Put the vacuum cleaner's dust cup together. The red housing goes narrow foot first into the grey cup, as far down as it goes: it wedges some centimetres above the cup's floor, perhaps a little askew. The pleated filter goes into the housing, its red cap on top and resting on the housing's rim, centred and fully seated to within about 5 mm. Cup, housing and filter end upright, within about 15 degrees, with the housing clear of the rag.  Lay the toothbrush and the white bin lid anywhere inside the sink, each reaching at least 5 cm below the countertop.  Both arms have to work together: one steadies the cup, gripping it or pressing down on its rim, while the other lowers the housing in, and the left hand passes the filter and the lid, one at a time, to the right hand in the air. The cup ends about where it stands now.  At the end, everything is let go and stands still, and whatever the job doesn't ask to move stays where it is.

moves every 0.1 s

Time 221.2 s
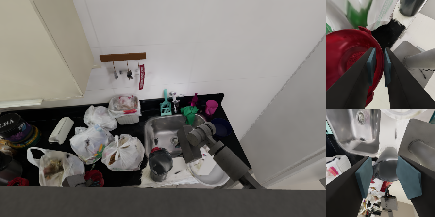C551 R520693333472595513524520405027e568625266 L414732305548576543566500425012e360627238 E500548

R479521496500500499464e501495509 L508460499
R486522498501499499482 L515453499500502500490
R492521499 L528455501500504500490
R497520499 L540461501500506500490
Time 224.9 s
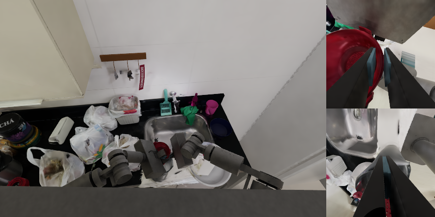C551 R515707333472595514523521405000e574621276 L504683320559577526541500409012e414635259 E500548

R499504500
R499503500
hold
hold
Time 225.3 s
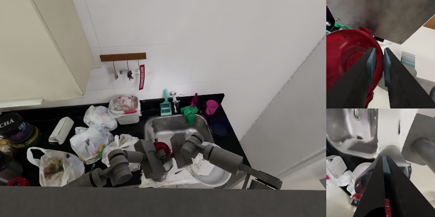C551 R514708333472595514523521405000e573620276 L504683320559577526541500409012e414635259 E500548

hold
R500501499
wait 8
L500504500
L500508500
L499518499
L499527499
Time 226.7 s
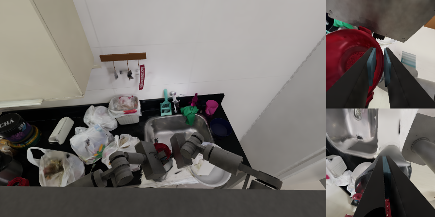C551 R514708333472595515523521405000e573620276 L505688320559576526540501408012e414636259 E500548

L499534499
L499537499
L499534499
L500530500
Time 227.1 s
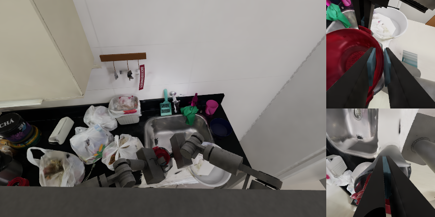C551 R514708333472595515523521405000e573620276 L504704319559576526540500408012e415635258 E500548

L500523500
L499518500
R500501501 L500512500
L500507499
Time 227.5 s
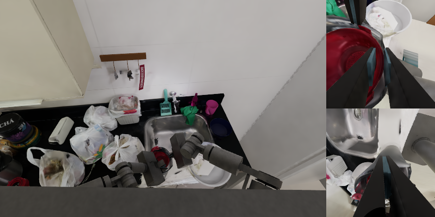C551 R514708334472595515523522405000e573620276 L504711319558577526540500408012e417635259 E500548

L500503500
R500500499
hold
hold
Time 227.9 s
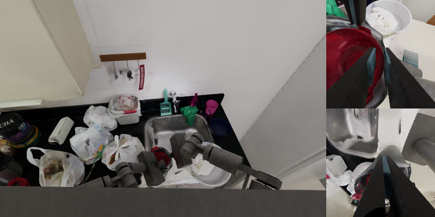C551 R514708333472595515524522405000e573620276 L504711319559577526540500408012e418635259 E500548

hold
L500501500
L500502500
L500503500
L500503500
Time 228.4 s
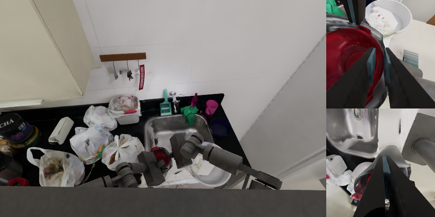C551 R514708333472595515524522405000e573620276 L504712319559577526540500408012e418635259 E500548

L500502500
L500502500
L499503500
L500503500
